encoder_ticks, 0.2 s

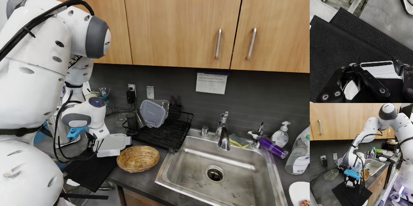R joints -7 35 40 -140 69 181 19, 387 272 214, 2 41 -91, 89 41 21, 68. Camera -61 -336 808, 81 36 -46, 38 -93 -6
1971,2445,2507,455,2834,4112,2267,68

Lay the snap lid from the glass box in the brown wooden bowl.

1861,2435,2554,414,2855,4129,2184,29
